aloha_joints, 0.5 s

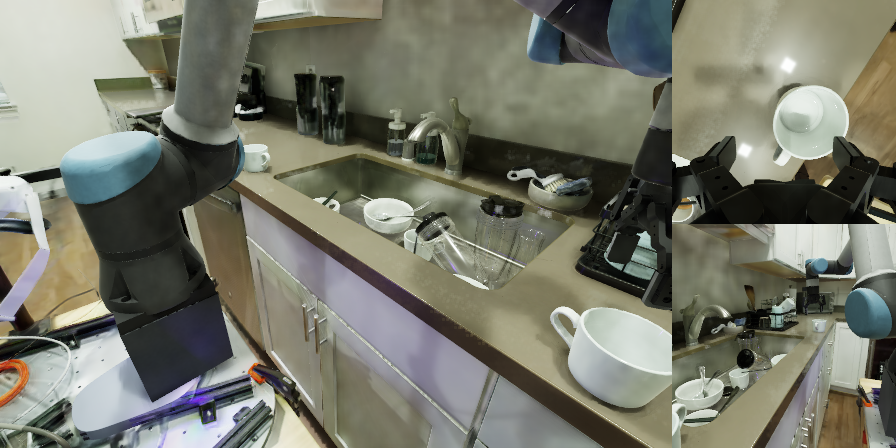R joints -241 -64 93 -119 -96 -2, 396 -499 125, -8 -5 -100, -86 -50 10, 85. Camera -31 -505 348, 55 68 -48, 77 -64 -1
[-4.215, -1.123, 1.629, -2.077, -1.670, -0.028, 1.00]

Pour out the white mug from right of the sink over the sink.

[-4.222, -1.126, 1.627, -2.077, -1.670, -0.029, 1.00]
